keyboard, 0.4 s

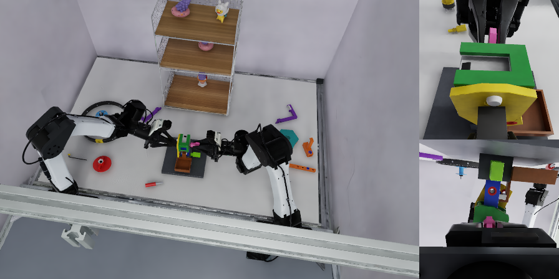R -44 1093 671, -99 0 11, -11 10 -99, 17. L -144 1089 682, 87 49 -12, -11 -4 -99, 20. Camera 1202, 1 84 54, 100 -1 0

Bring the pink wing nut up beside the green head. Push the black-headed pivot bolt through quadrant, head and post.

R> a3 f10 s9 x17 L> x20
